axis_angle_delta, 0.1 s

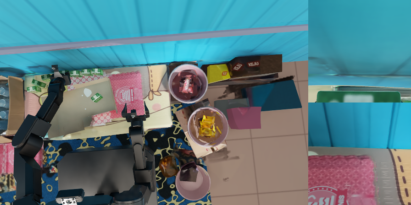R 447 -227 171, 94 1 -34, 2 -100 3, 99. L 678 199 62, 67 2 -74, 2 -100 0, 47. Camera 342 -328 1377, 9 0 -100, -8 -100 -1

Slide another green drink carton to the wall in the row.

left position: -0.1 -0.2 -0.2; rotation: 0.44 0.06 -0.90 0.5; gripper: 4.1
